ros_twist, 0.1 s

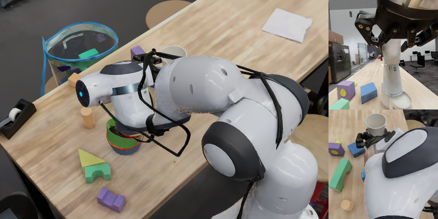R 548 -119 235, 20 -90 -38, -98 -18 -7, 67. Camera -187 394 1130, 52 -35 -78, -56 -83 0

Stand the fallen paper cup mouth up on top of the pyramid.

twist: {linear: {x: 0.000, y: 0.000, z: 0.000}, angular: {x: 0.00, y: 0.00, z: 0.00}}
gripper: {position: 0.089}
